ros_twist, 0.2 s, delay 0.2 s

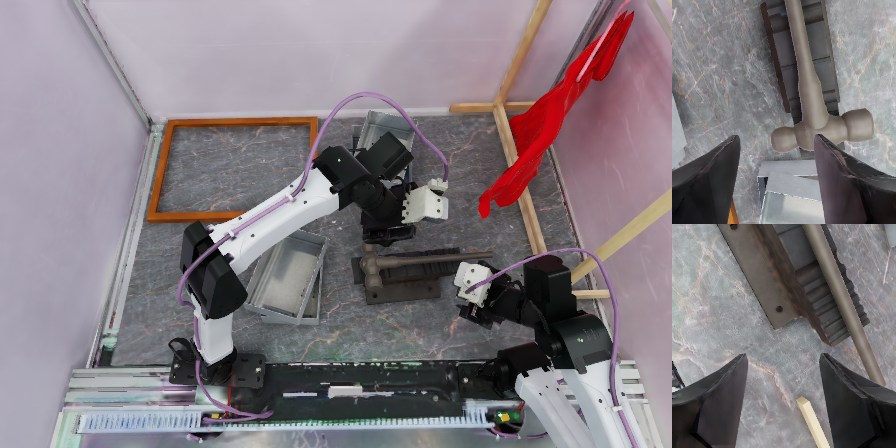R 141 -198 170, 46 65 -60, 89 -34 32, 55. L 247 -45 224, 3 -53 -84, -99 7 -8, 55. Camera -165 30 998, 48 4 -88, 5 -100 -2

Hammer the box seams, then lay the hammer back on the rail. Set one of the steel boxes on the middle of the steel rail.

right_twist: {linear: {x: 0.020, y: 0.092, z: 0.013}, angular: {x: -0.20, y: 0.46, z: 0.54}}
right_gripper: {position: 0.055}
left_twist: {linear: {x: 0.122, y: 0.260, z: -0.082}, angular: {x: -0.47, y: -0.22, z: -0.12}}
left_gripper: {position: 0.055}
